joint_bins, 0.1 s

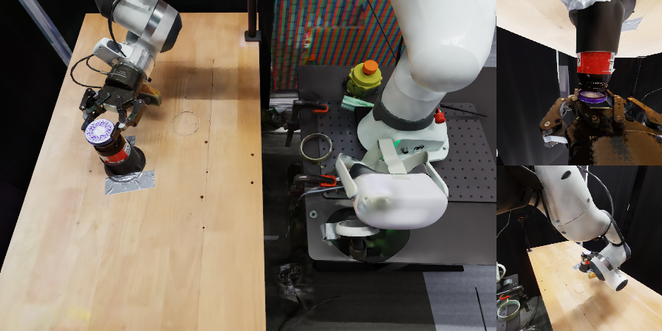R joints -22 49 11 -95 79 99 -145, 671 115 150, 20 98 -10, -98 20 -1, 66. Camera 315 471 743, 4 -45 -89, -100 -7 -1

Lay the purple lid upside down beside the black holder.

128 128 128 128 128 128 128 76
